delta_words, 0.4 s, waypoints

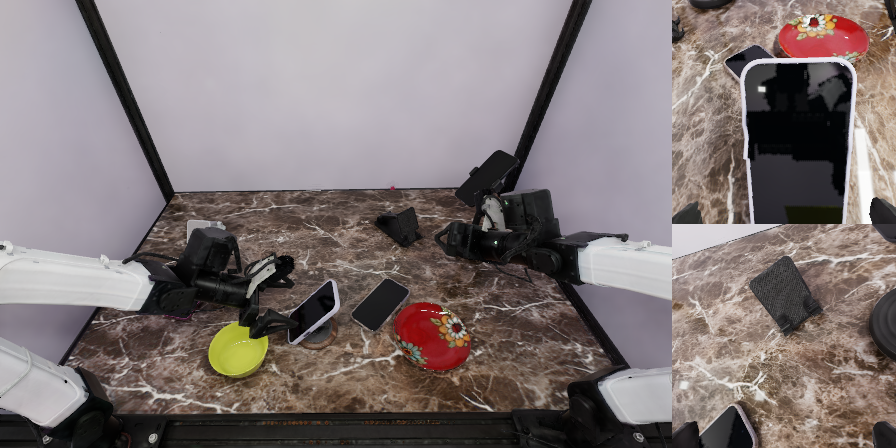R 257 490 512, -35 58 73, 92 37 15, 95. L -102 533 387, 83 53 14, 16 0 -99, 95. Camera 635, -1 65 76, 100 2 0

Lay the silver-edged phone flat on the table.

R right 0 tipaway 0 L right 32 down 17 near 1 tipnear 1 cw 1 tipright 2 open 1
